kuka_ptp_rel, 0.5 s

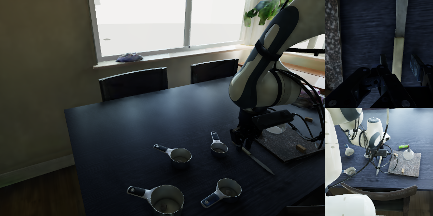R joints 10 47 -12 -113 24 159 -15, 577 -37 15, 0 0 -100, 9 100 0, 39. Camera 186 513 483, 79 -42 -45, -47 -88 0

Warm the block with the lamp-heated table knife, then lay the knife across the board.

PTP_REL {A1 -0.39, A2 0.01, A3 0.29, A4 0.07, A5 -0.46, A6 0.07, A7 0.33}
GRIP(0.4)
